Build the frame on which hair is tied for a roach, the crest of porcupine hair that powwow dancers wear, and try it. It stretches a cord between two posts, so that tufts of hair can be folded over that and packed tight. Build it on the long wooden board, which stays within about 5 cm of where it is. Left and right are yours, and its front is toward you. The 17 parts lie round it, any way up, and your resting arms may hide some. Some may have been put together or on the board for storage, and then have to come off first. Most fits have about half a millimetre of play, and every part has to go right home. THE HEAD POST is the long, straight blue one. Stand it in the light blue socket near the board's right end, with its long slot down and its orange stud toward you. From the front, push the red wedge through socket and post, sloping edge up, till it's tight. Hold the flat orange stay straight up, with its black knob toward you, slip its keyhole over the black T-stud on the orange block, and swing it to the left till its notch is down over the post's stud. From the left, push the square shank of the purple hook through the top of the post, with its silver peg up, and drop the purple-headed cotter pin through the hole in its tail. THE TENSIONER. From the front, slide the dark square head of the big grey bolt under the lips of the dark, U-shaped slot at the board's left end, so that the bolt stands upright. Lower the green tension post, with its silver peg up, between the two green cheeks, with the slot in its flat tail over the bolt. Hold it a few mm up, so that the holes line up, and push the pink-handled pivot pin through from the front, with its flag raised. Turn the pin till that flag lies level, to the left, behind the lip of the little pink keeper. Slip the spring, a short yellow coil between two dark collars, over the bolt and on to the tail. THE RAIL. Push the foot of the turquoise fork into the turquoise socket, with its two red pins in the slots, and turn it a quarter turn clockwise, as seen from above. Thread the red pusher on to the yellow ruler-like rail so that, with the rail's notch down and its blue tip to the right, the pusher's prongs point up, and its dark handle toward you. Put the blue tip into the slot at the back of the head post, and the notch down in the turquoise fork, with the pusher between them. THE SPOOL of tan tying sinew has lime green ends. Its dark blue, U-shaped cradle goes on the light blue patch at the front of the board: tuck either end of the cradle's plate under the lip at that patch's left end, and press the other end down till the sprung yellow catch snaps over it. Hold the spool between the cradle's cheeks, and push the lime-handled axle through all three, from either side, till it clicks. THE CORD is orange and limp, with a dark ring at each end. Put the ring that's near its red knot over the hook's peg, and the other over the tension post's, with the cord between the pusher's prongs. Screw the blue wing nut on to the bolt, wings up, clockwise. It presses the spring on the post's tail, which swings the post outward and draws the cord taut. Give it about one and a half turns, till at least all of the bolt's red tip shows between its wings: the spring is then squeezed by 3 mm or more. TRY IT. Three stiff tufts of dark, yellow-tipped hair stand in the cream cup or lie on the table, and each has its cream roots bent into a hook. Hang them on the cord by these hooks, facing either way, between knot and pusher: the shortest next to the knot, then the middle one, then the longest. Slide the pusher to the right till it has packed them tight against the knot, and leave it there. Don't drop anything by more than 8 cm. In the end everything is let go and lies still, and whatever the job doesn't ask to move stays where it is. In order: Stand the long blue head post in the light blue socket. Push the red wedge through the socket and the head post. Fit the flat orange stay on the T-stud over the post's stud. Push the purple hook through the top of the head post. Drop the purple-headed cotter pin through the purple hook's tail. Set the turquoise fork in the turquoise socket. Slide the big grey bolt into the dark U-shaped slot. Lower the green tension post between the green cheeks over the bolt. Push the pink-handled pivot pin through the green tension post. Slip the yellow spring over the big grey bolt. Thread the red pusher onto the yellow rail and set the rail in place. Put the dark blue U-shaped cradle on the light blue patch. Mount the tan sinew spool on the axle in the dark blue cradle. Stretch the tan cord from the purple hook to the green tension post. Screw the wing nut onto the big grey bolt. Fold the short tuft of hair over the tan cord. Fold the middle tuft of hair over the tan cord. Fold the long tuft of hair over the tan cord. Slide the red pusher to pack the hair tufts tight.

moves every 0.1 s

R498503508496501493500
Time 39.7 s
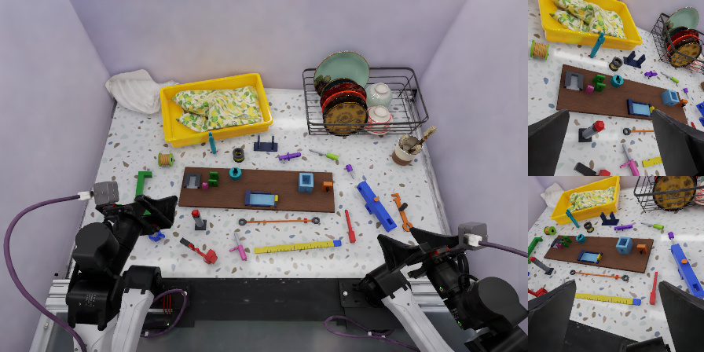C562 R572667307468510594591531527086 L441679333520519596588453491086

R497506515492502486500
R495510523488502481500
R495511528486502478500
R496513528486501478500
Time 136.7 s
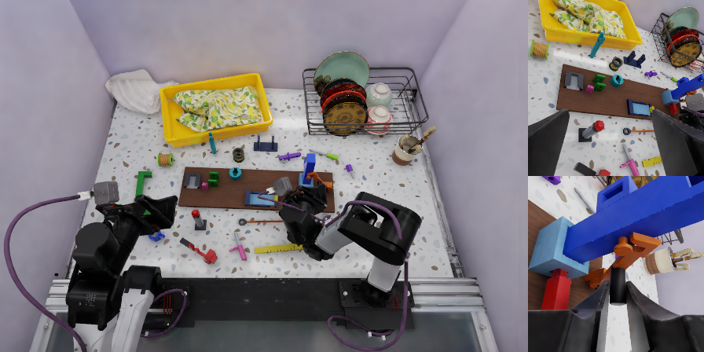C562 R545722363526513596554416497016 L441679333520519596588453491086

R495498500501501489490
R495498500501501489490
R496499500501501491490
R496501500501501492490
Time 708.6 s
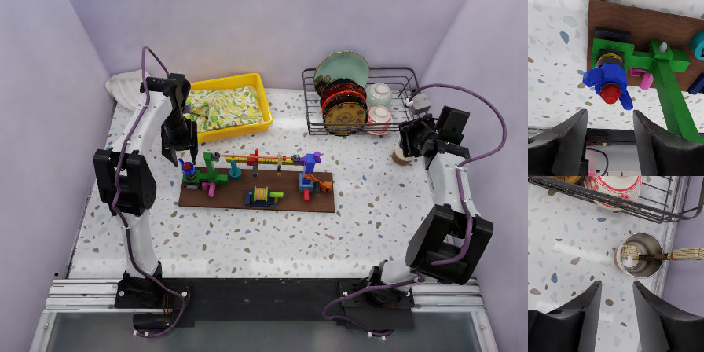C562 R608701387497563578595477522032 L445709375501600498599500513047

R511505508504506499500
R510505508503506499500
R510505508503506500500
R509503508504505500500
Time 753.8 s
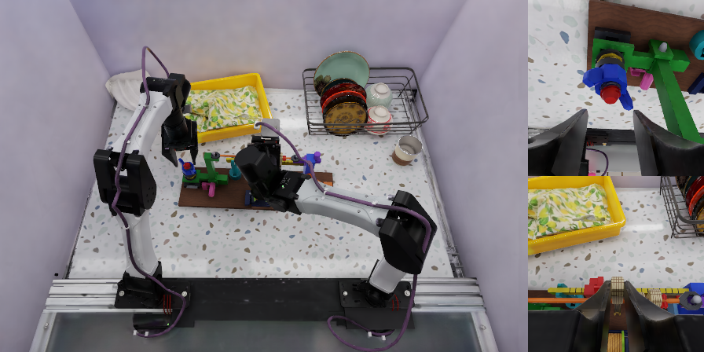C562 R504689376505527596600500495012 L445710375501600498599500512047

R499508499
R498509499
R497509499
R496509499
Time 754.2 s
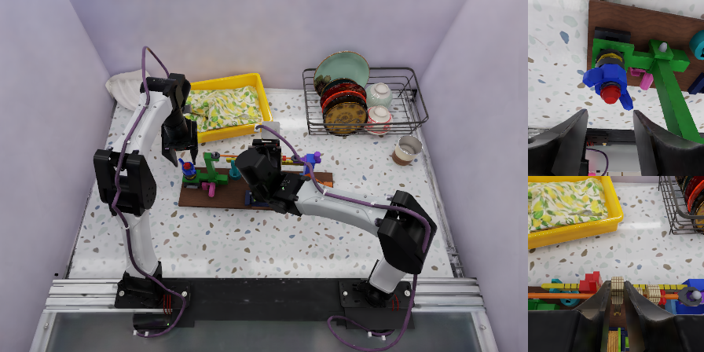C562 R505692376506528596600498495012 L445710375501600498599500512047

R496508500
R496508500501500503490
R497508501
R497509500500500502490
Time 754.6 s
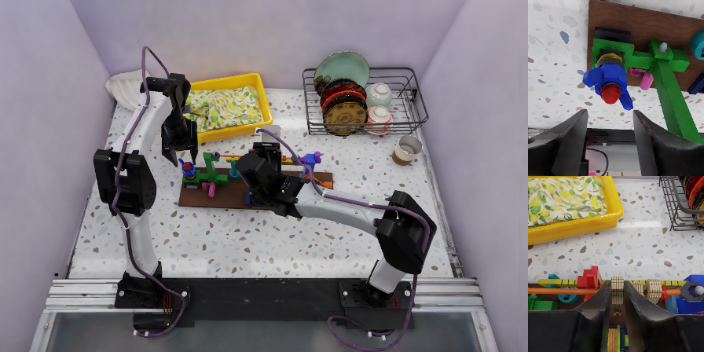C562 R505694375505529596600498495012 L445710375501600498599500512047

R497507501
R497504501
R497504502
R497503502
R497503502
R496503502
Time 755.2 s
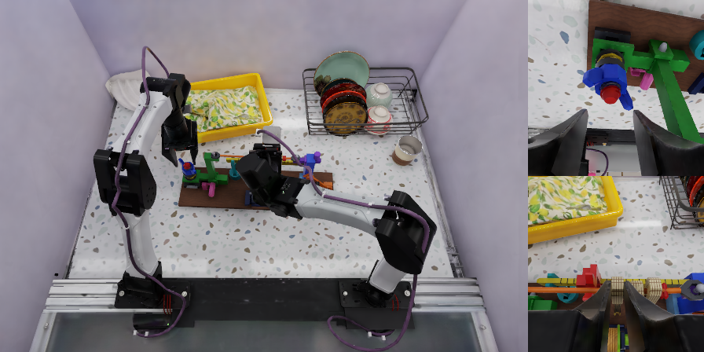C562 R505695375505529596600499495012 L445710375501600498599500512047

R497503502
R497503501
R498504501
R498504501
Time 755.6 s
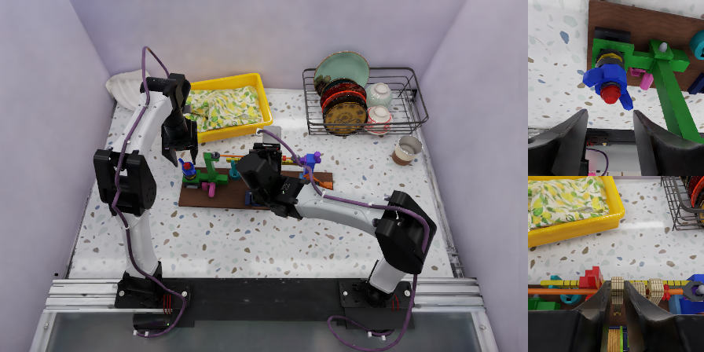C562 R505694375505528596600501495012 L445710375501600498599500512047

R499505500
R499505500
R499504500
R499503500
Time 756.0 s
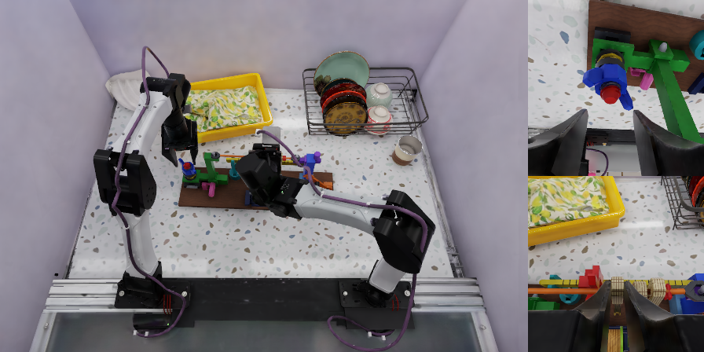C562 R504695375505528596600500495012 L445710375501600498599500512047

hold
hold
hold
R500500500500500500514
R500500500500500500508
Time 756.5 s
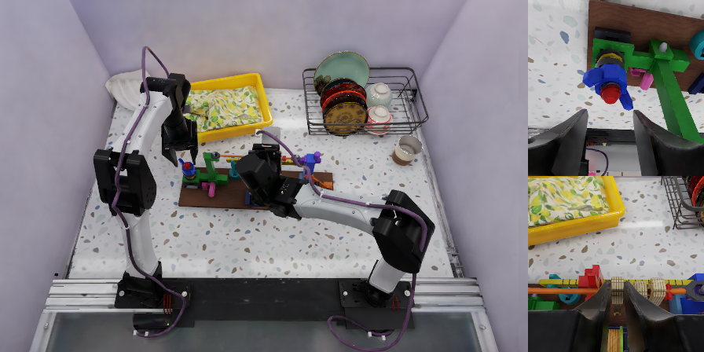C562 R504696375505528596600500495012 L445710375501600498599500512047

R500500500500499500507
hold
hold
hold
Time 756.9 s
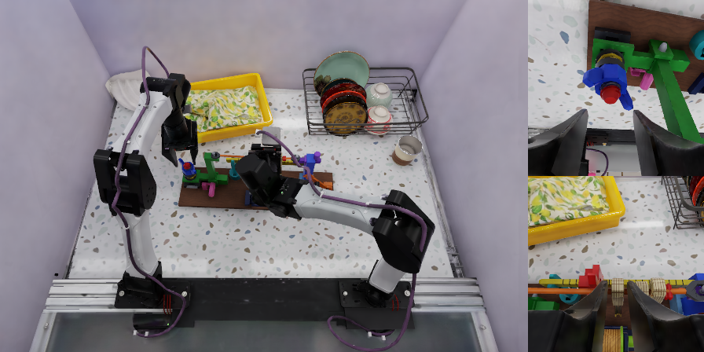C562 R504696375505528596600500495020 L445710375501600498599500512047

hold
hold
hold
hold
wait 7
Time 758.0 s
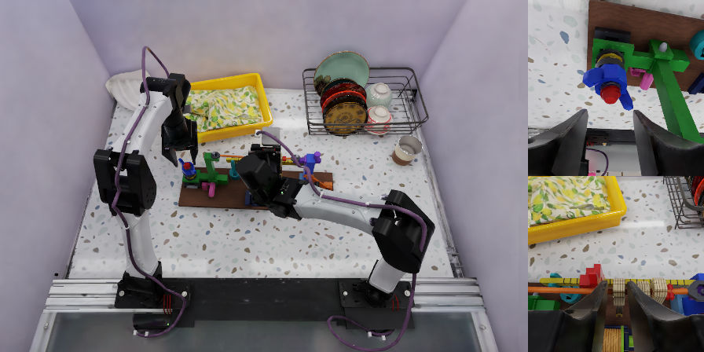C562 R504696375504528596600500496020 L445710375501600498599500512047

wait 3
R503498492499501499500 L502496501501506495500
R506498483499502497500 L504493502502512489500
R506493471497501497500 L503485501502515483500
R504488461496499497500 L501477501503515479500
